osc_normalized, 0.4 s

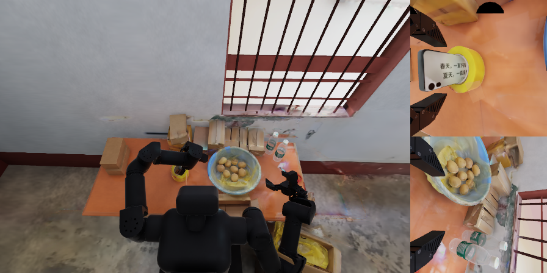R 374 -433 175, 74 35 -58, 41 -91 -3, 108. L 463 138 104, 4 45 -89, -99 13 2, 97. Camera -191 -43 1388, 57 1 -82, 1 -100 -1

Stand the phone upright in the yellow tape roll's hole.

[0.000, 0.000, 0.000, 0.000, 0.000, 0.000, -1.00, -0.016, -0.126, 0.432, 0.000, 0.000, 0.000, -0.80]
